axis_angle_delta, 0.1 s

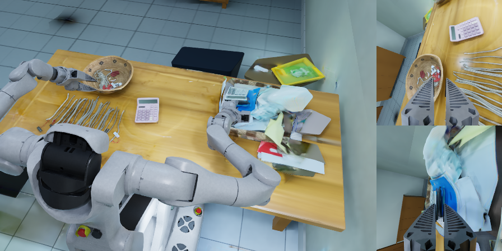R 675 -331 89, 84 -13 -53, -54 -13 -83, 22. L 597 386 129, 58 -28 -77, -82 -22 -53, 35. Camera -274 -334 1150, 58 15 -80, 25 -97 -1

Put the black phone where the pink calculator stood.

right position: 0.3 -0.3 -0.6; rotation: 0.45 0.78 -0.43 0.2; gripper: 2.2
left position: 0.0 0.0 0.0; rotation: -0.99 -0.08 0.15 0.1; gripper: 3.6
